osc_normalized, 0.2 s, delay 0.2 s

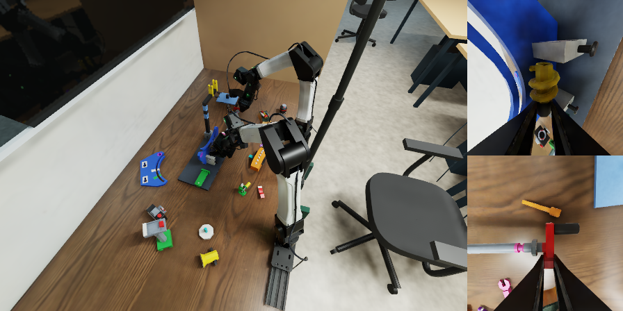R 343 -363 57, 25 -2 -97, -6 -100 0, 14. L 381 -13 74, 69 5 -72, -72 11 -68, 21. Camera 117 508 782, 19 -59 -79, -95 -31 0

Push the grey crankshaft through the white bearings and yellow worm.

[0.000, 0.000, 0.000, 0.000, 0.000, 0.000, 1.00, -0.007, -0.003, -0.028, -0.040, 0.014, -0.010, 0.82]
